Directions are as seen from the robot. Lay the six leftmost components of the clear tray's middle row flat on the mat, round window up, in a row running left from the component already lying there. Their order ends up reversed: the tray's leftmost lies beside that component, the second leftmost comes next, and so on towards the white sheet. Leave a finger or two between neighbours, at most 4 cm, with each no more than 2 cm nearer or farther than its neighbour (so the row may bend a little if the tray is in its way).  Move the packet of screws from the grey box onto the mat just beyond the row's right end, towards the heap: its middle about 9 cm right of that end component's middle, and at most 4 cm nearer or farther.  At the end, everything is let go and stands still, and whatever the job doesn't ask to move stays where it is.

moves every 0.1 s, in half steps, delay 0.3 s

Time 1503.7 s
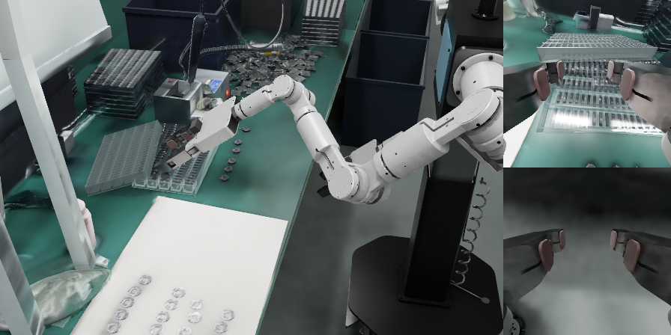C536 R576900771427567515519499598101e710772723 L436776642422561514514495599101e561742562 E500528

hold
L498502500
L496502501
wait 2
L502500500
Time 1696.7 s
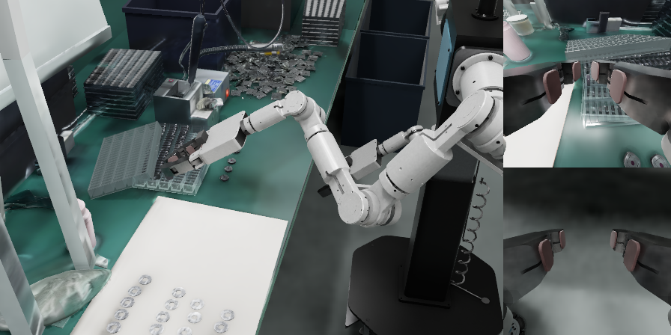C536 R577900771427567515520499598101e710772723 L439775626418556512518505598029e567752551 E500528

hold
L500504498
L500504500
hold
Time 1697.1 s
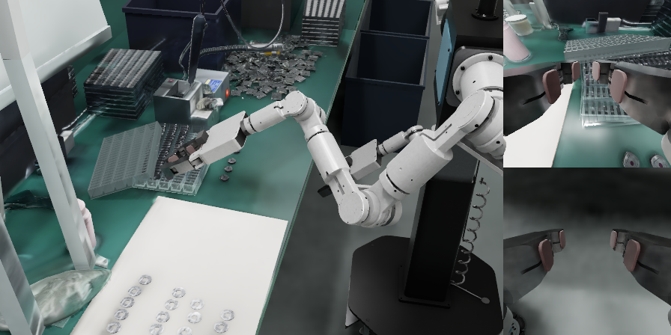C536 R577900771427567515520499598101e710772723 L439775627418556512518505598036e567752551 E500528

L500504500
hold
hold
hold
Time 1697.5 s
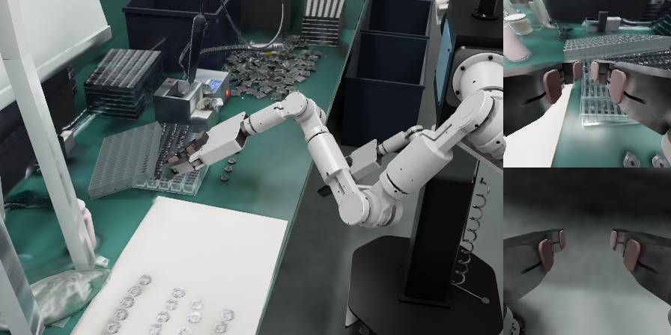C536 R577900771427567515520499598101e710772723 L439776627418556513518505598031e568753551 E500528

hold
hold
hold
hold
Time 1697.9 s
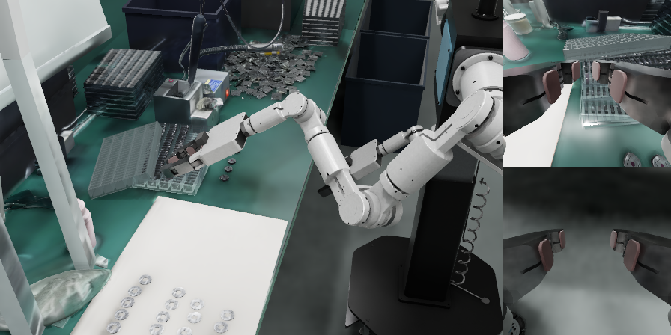C536 R577900771427567515520499598101e710772723 L439776627418556512518505598035e568753551 E500528

hold
hold
hold
hold
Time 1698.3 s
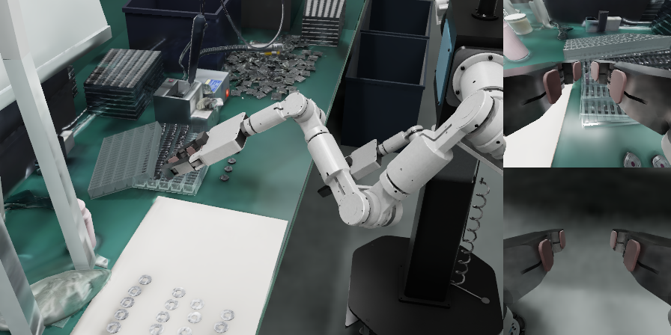C536 R577900771427567515520499598101e710772723 L439776627418556512518505598035e568753551 E500528

hold
hold
hold
hold
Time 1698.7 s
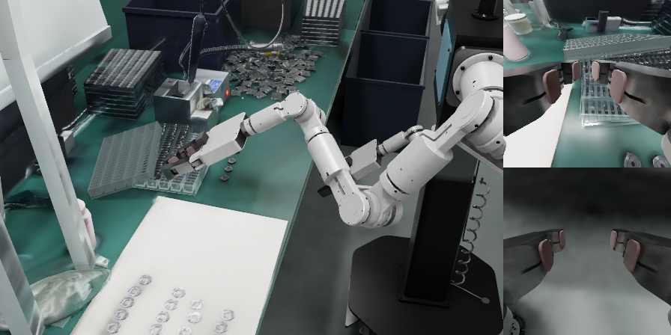C536 R577900771427567515520499598101e710772723 L439776627418556512518505598033e568753551 E500528

hold
hold
hold
hold
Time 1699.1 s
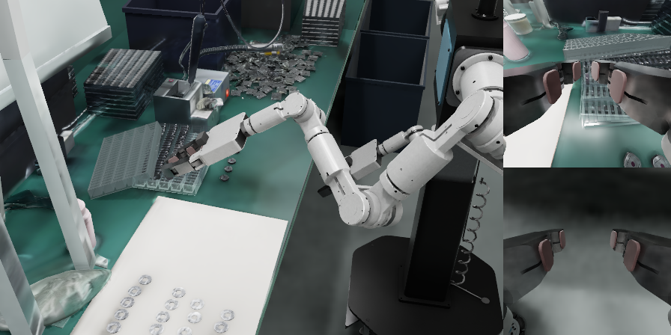C536 R577900771427567515520499598101e710772723 L439776627418556512518505598035e568753551 E500528

hold
L500500498
L499500496
L500502498
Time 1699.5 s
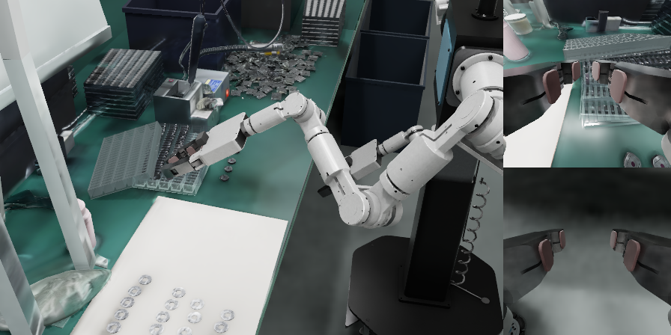C536 R577900771427567515520499598101e710772723 L439776627418556512518505598033e568753551 E500528

L500502498500500500505
L500504500500500500505
L500504500
hold
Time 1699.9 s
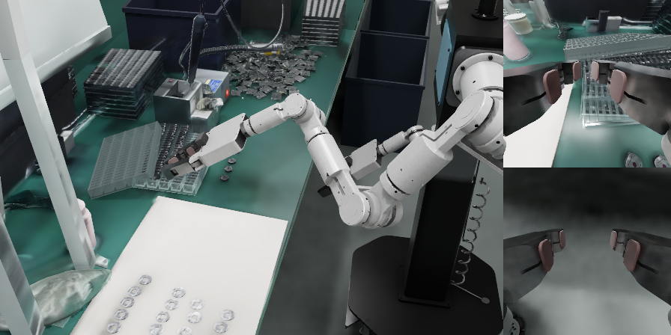C536 R577900771427567515520499598101e710772723 L439776626418556512518505598036e568753550 E500528

hold
hold
hold
L500500500500500500505
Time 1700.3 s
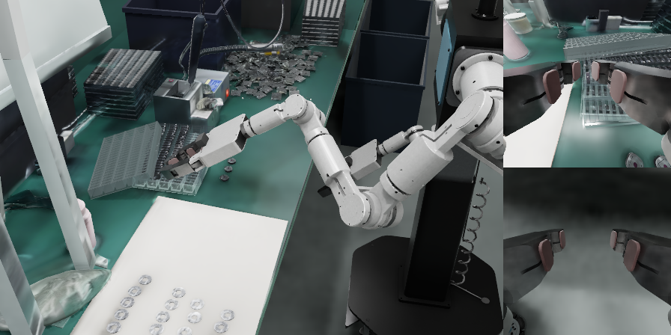C536 R577900771427567515520499598101e710772723 L439777626418556512518505598030e568753550 E500528

L500500500500500500505
hold
hold
L500502500
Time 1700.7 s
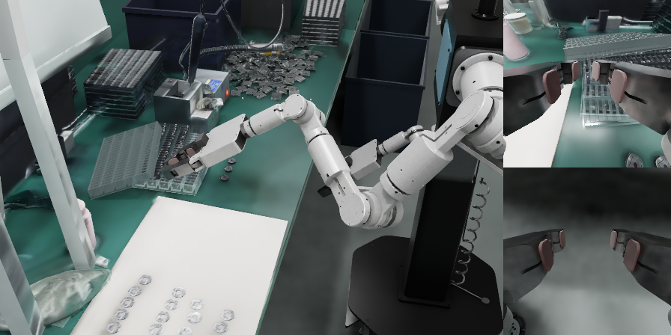C536 R577900771427567515520499598101e710772723 L439777626418556512518505598036e568753550 E500528

L502504500
L502504500
L500504500500500500505
L500504500
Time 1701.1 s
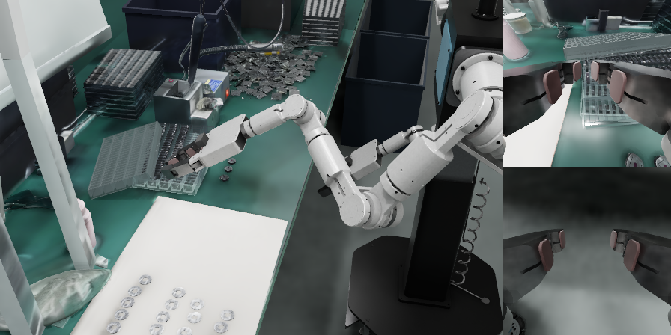C536 R577900771427567515520499598101e710772723 L439777626418556512518505598030e568753550 E500528

hold
hold
hold
hold
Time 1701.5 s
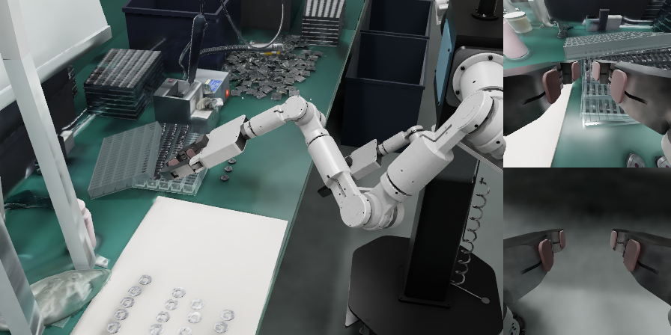C536 R577900771427567515520499598101e710772723 L439778626418555512518505598034e569754550 E500528

hold
hold
hold
hold
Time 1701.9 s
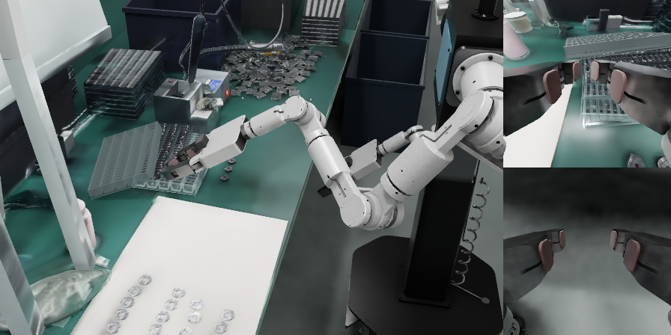C536 R577900771427567515520499598101e710772723 L439778626418555512518505598034e569754550 E500528

hold
L498502500
L498504502
hold
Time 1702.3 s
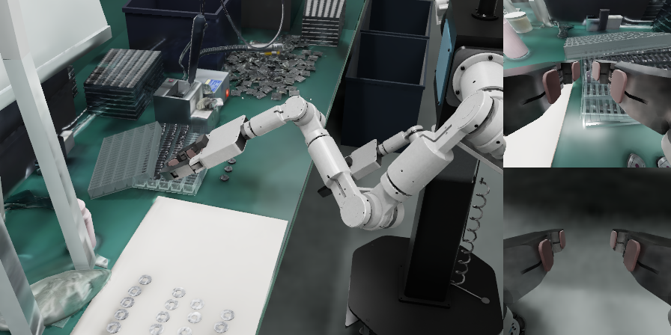C536 R577900771427567515520499598101e710772723 L439778626418555512518505598033e569754550 E500528

L500502500
hold
hold
hold
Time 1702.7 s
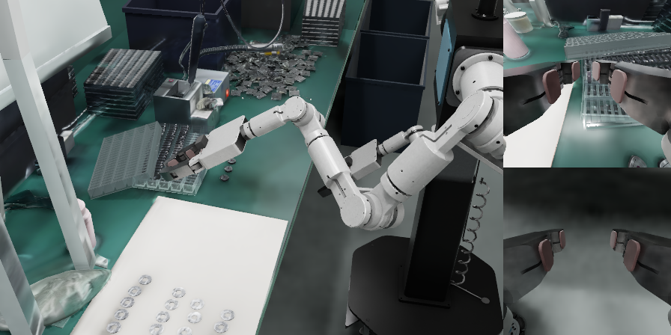C536 R577900771427567515520499598101e710772723 L438778626417555512518505598036e569754550 E500528

hold
hold
hold
hold
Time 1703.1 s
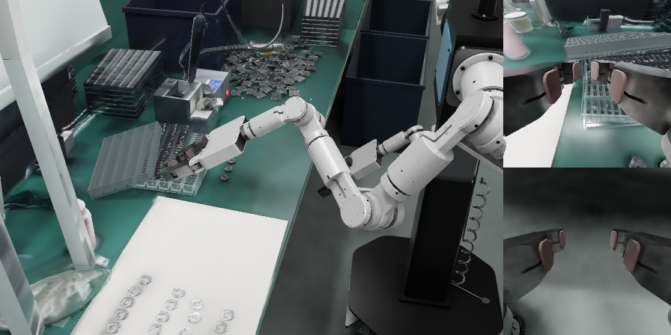C536 R577900771427567515520499598101e710772723 L438778626417555512518505598033e569754550 E500528

hold
hold
hold
hold
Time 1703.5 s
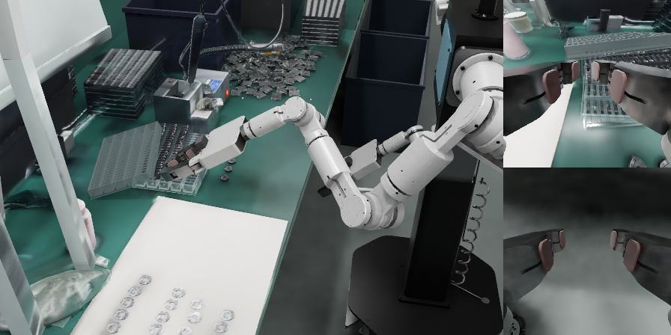C536 R577900771427567515520499598101e710772723 L438778626417555512517505598033e569754550 E500528

hold
hold
hold
hold
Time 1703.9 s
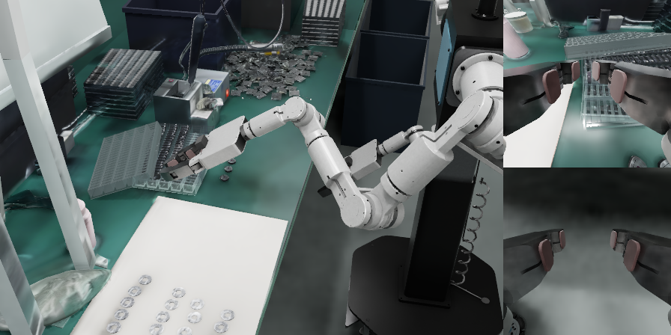C536 R577900771427567515520499598101e710772723 L438778626417555512517505598035e569754550 E500528

hold
hold
hold
hold
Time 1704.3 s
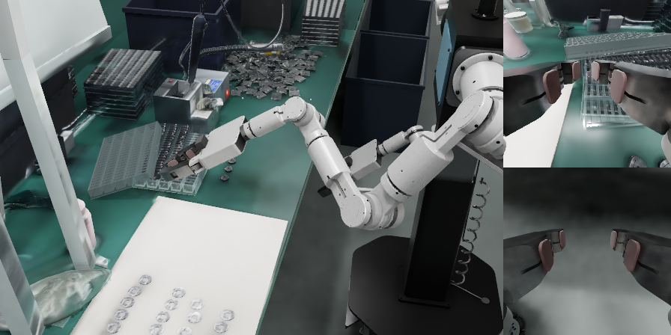C536 R577900771427567515520499598101e710772723 L438778626417555512517505598036e569754550 E500528

hold
hold
hold
hold
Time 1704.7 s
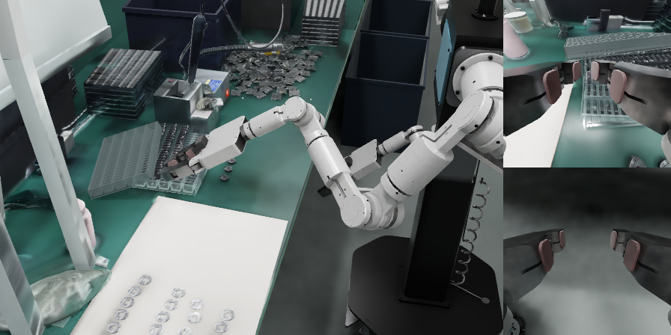C536 R577900771427567515520499598101e710772723 L438778626417555512517505598034e569754550 E500528

hold
hold
hold
hold
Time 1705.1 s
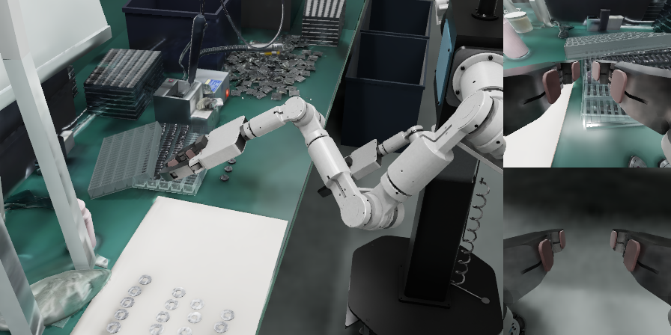C536 R577900771427567515520499598101e710772723 L438778626417555512517505598034e569754550 E500528

hold
hold
hold
hold
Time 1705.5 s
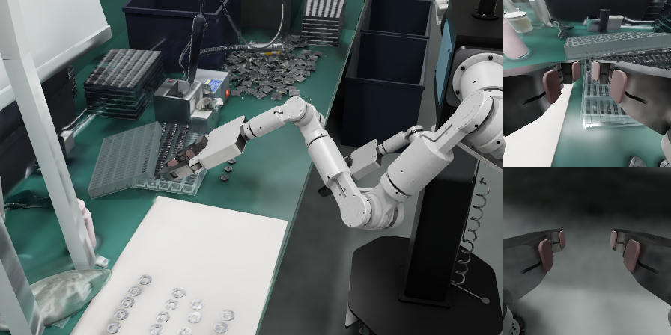C536 R577900771427567515520499598101e710772723 L438778626417555512517505598036e569754550 E500528

hold
hold
hold
hold
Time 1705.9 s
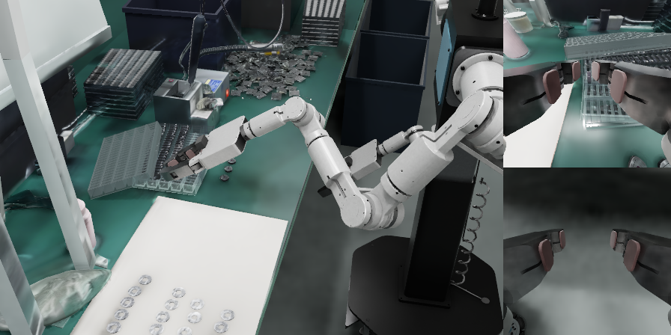C536 R577900771427567515520499598101e710772723 L438778626417555512517505598032e569754550 E500528

hold
hold
hold
hold
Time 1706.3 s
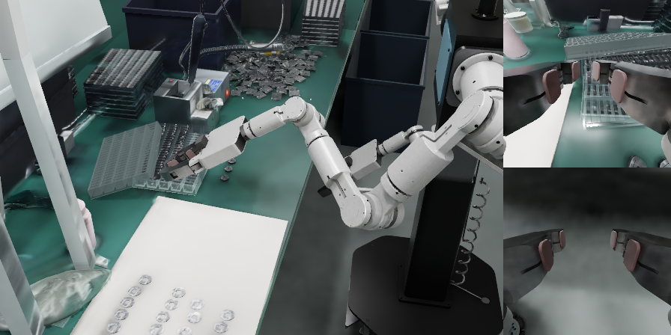C536 R577900771427567515520499598101e710772723 L438778626417555512517505598036e569754550 E500528

L500500498
L499500496
L501500496
L501498496
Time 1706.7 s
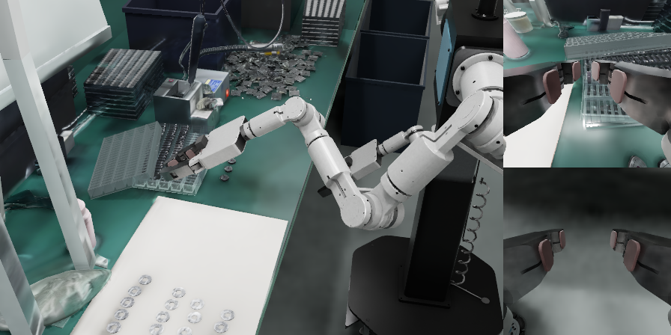C536 R577900771427567515520499598101e710772723 L438778626417555512518505598032e569754550 E500528

L499498496
hold
hold
hold
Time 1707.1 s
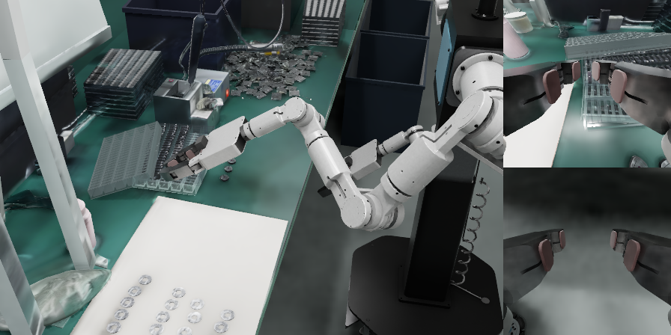C536 R577900771427567515520499598101e710772723 L438778626417555512518505598033e569754549 E500528

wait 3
L500498498
L499498496
L499496496
L499498496
L500496498
L500494498
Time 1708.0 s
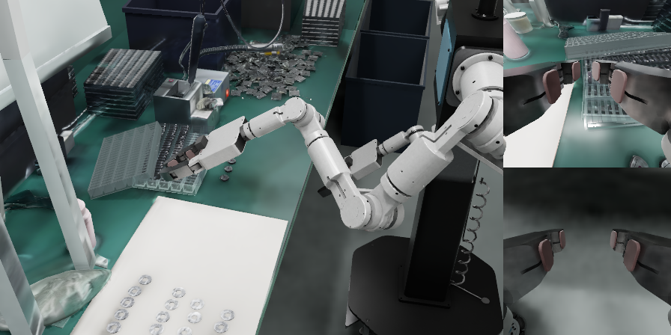C536 R577900771427567516520499598101e710772723 L438778625418555512518505598034e568754549 E500528

L500494498
L500496498
L500494500
L500494498
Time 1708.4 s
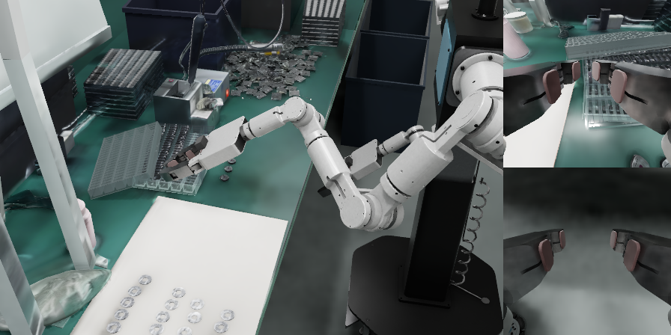C536 R577900771427567516520499598101e710772723 L438778625418556512518505598034e568754549 E500528

L500496498
L500494500
L500496500
hold
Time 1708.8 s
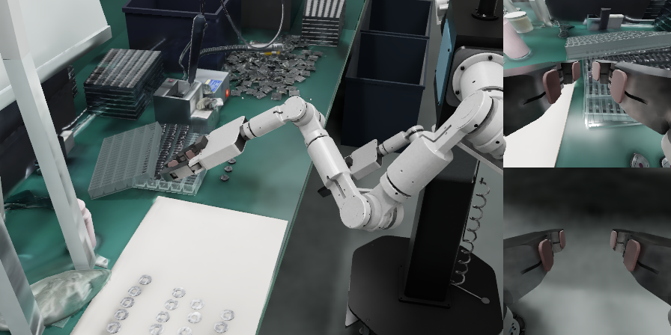C536 R577900771427567516520499598101e710772723 L439778625418556512518505598034e568754549 E500528

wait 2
L500496500
L500494498
L500494498
L500496500
L498496500
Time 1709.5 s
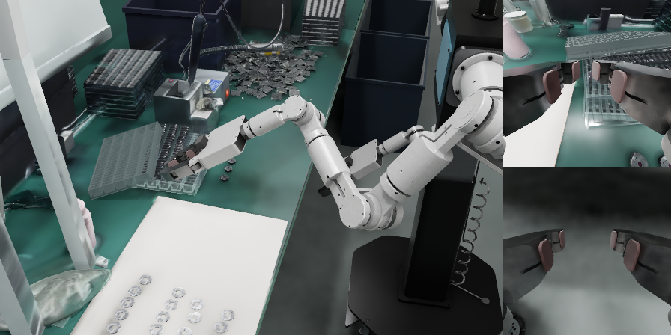C536 R577900771427567516520499598101e710772723 L439777625418556512518505598034e568753549 E500528

L498496498
hold
hold
hold
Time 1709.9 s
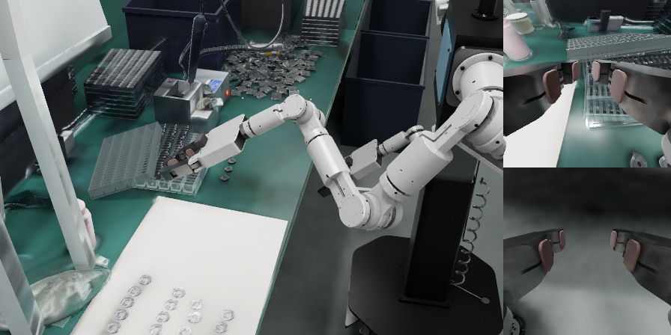C536 R577900771427567516520499598101e710772723 L438776624418556512518505598034e568753549 E500528

hold
L500500502
L503500505
L503500505
L501500506
L501500504
L501500504
L501500506
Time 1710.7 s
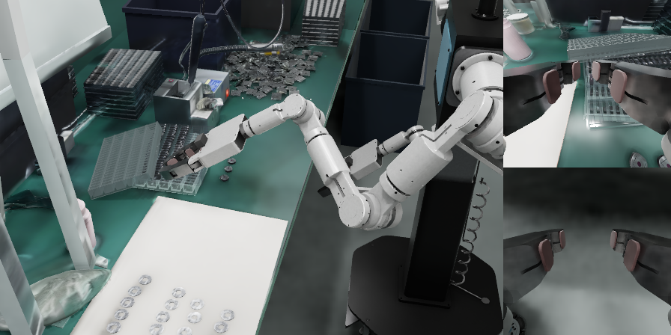C536 R577900771427567516520499598101e710772723 L439776625418556512518505598034e567753549 E500528

L501502506
L501502506
L500502502
L500504500
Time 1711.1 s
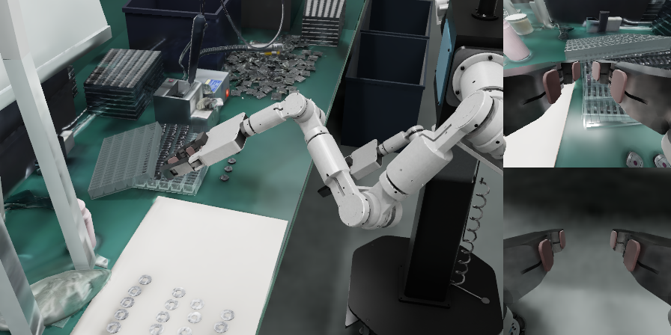C536 R577900771427567516520499598101e710772723 L439776626418556513518505598034e567753550 E500528

L500504500
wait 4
L500502502
L500504502
hold
L500504500
L500506500
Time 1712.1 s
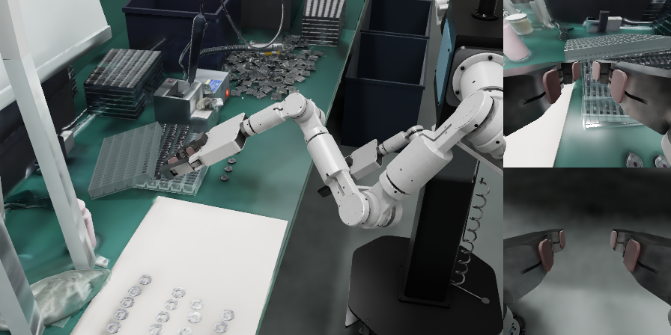C536 R577900771427567516520499598101e710772723 L439776626418555512518505598034e568753550 E500528

L500506500
L500504500
L500506500
L500506500
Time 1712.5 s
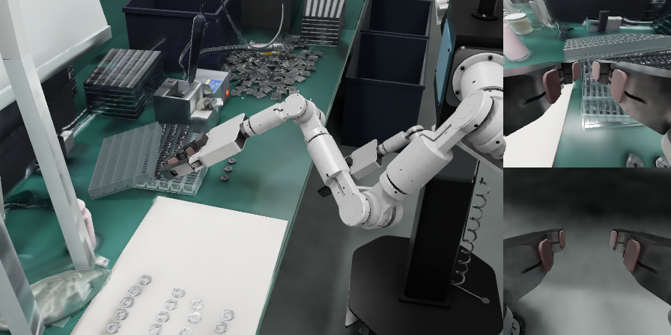C536 R577900771427567516520499598101e710772723 L439777626418555512518505598034e568753550 E500528

L502506500
L502506500
hold
L500504500
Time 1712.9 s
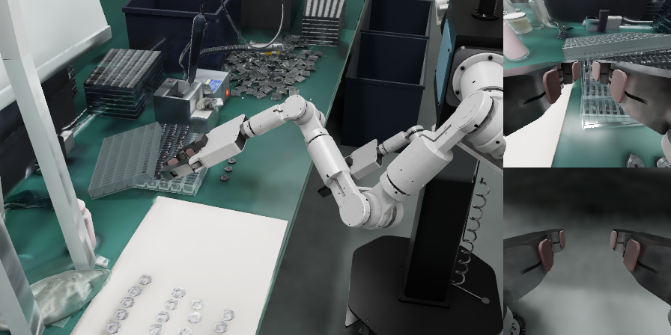C536 R577900771427567516520499598101e710772723 L439777626418555512518505598034e568754550 E500528

L500504500
hold
hold
hold
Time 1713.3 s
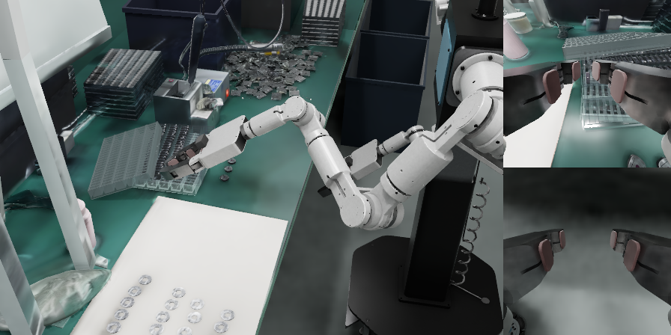C536 R577900771427567516520499598101e710772723 L439778626418555512518505598034e568754550 E500528

hold
L500500498
L497500496
L497500496
L499500496
L499500494
L499500494
L501500494
L499498494
L499500496
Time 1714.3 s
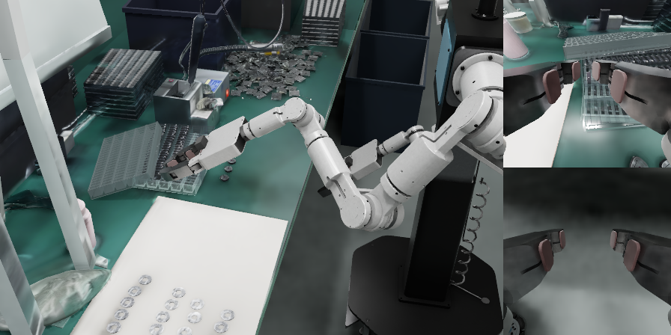C536 R577900771427567516520499598101e710772723 L438778626417555513518505598034e568754549 E500528

L499500496
L499498494
L499500496
L499500496
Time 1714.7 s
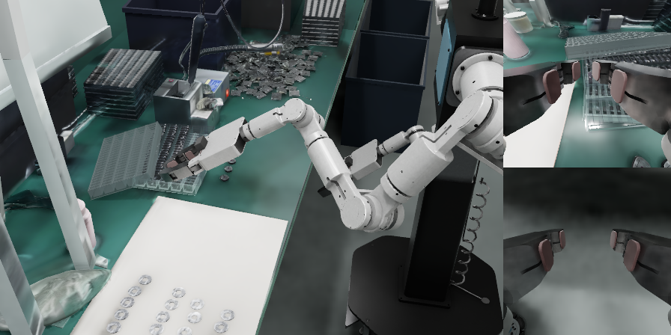C536 R577900771427567516520499598101e710772723 L438778625418555513518505598034e568754548 E500528

L499500496
L499498496
hold
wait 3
L502498498
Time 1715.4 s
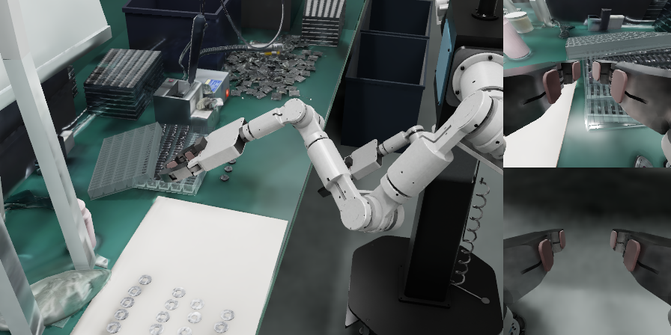C536 R577900771427567516520499598101e711772723 L438778624418555513518505598034e568754547 E500528

L501496496
L499496496
L499496496
L500496498
L500496498
hold
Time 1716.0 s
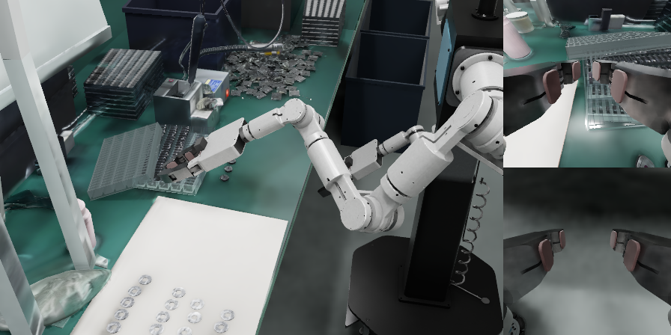C536 R577900771427567516520499598101e711772723 L438778623418555512518505598034e568754547 E500528

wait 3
L500496500
L500494500
L500494500
L500494500
L500494498
L500494498
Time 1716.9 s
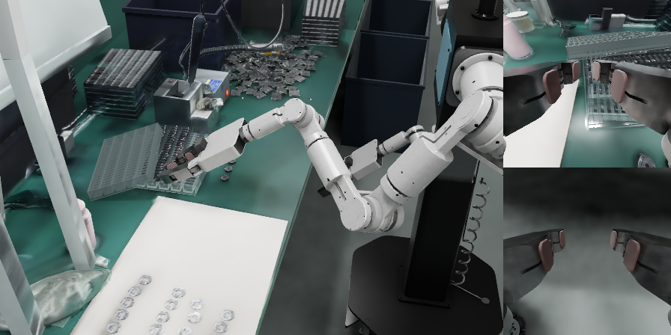C536 R577900771427567516520499598101e711772723 L438778622418556512518505598034e568754547 E500528

L500496500
L500496500
L498494498
L498496498
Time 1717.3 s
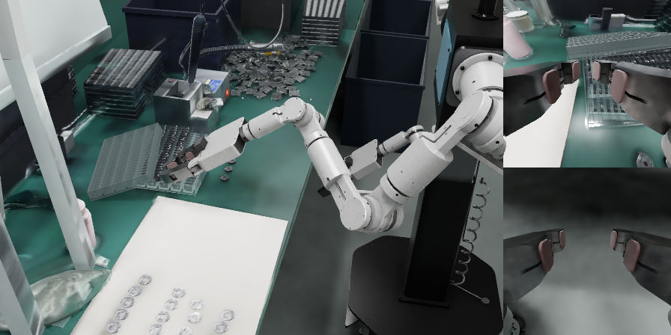C536 R577900771427567516520499598101e711772723 L438778622418556512518505598034e568754547 E500528

hold
hold
hold
hold
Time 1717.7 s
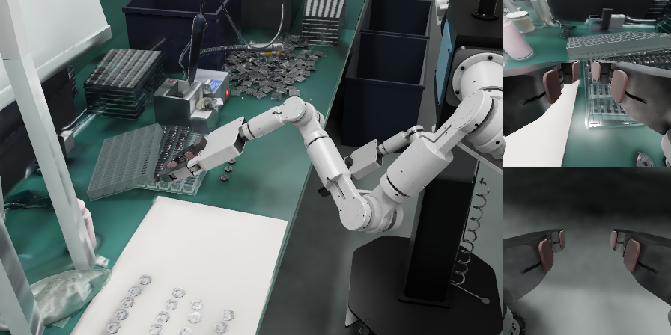C536 R577900771427567516520499598101e711772723 L438777622418556512518505598034e568753547 E500528

L501500504
L502502508
L502504508
L501506506
L501506506
L501506504
L501506504
L500506502
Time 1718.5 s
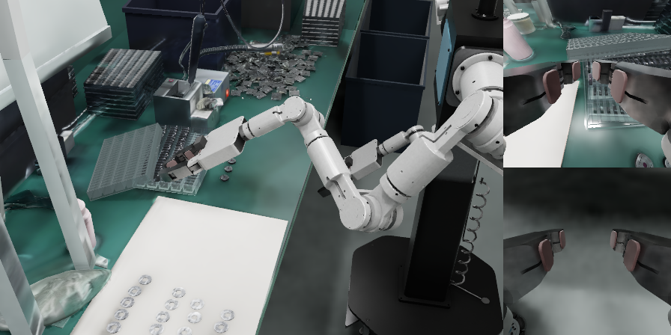C536 R577900771427567516520499598101e710772723 L438777623418556512518505598034e568753547 E500528

L500504502
L501504504
L501504506
L501502504
